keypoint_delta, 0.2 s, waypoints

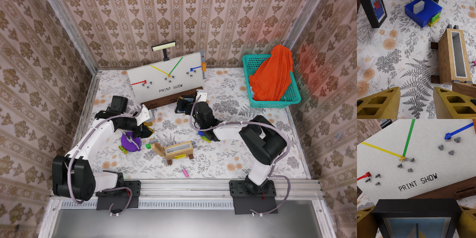R 27 792 561, -38 24 89, 87 42 26, 76. L -144 797 406, 72 68 16, 32 -11 -94, 34. Camera 949, -2 87 49, 100 3 0

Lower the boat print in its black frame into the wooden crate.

R503518466517492510489506493 L525510515518477507513480514
